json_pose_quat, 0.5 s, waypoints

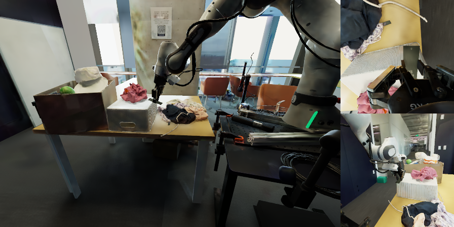R 747 -64 208, 26 -3 -96, 2 100 -2, 37. Camera 423 711 482, 26 -88 -40, -96 -28 0
{"arm": {"position": [0.747, -0.064, 0.208], "rotation": [0.133, 0.011, 0.991, -0.012], "gripper": 0.037}}

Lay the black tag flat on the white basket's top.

{"arm": {"position": [0.825, -0.046, 0.213], "rotation": [0.129, 0.024, 0.991, -0.001], "gripper": 0.020}}
